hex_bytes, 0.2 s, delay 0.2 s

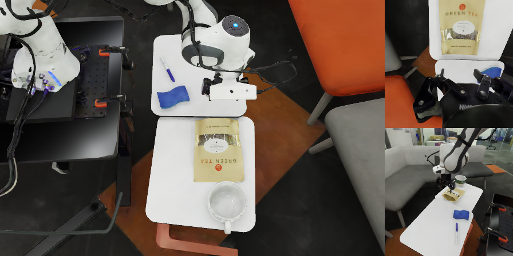R 107 973 609, 0 100 -1, -100 0 -2, 88. Camera 1098, 0 89 46, 100 0 0

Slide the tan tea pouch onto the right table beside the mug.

7FE80081480080080000F
